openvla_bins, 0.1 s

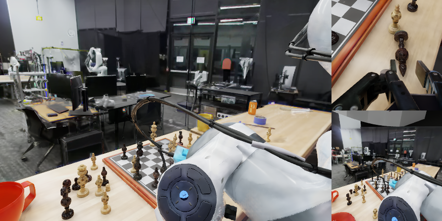R 114 253 487, 28 46 84, 92 13 -37, 31. Camera 419, 4 -97 -25

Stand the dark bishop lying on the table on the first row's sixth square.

129 131 132 128 128 128 96
